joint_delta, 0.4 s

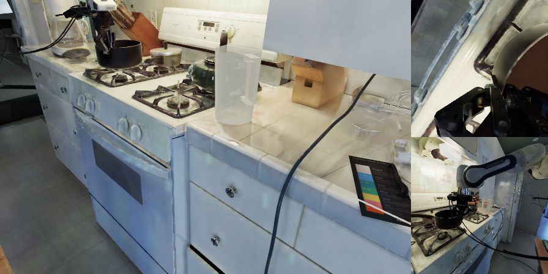R joints 13 31 12 -84 -8 116 83, 659 271 110, 3 1 -100, 82 57 3, 6. Camera 138 -766 362, 63 61 -48, 70 -71 2

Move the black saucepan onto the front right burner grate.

R499504503516504490497494
